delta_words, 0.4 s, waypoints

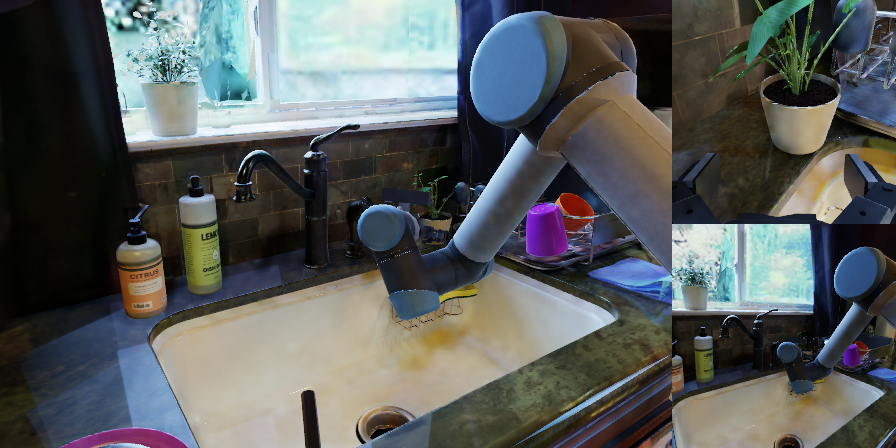R 180 351 987, 38 35 86, 92 0 -40, 85. Camera 396, 0 32 95, 100 0 0

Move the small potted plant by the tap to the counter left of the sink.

R right 48 down 11 away 77 cw 6
